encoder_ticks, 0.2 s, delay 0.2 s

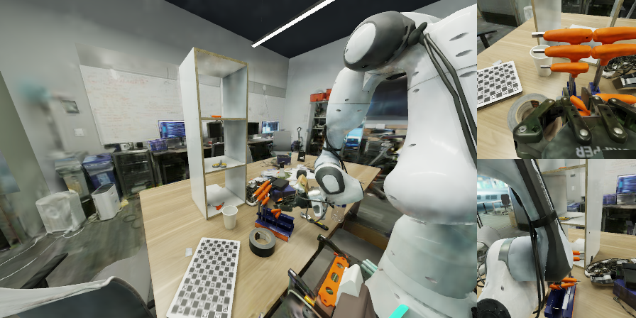R joints -22 14 -4 -159 127 123 7, 431 -56 183, 80 35 -49, 39 -92 -2, 28. Camera 49 459 597, 78 -56 -27, -58 -81 0
1798,2208,2003,235,3495,3451,2130,28

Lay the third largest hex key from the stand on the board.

1799,2224,2004,245,3530,3449,2099,28
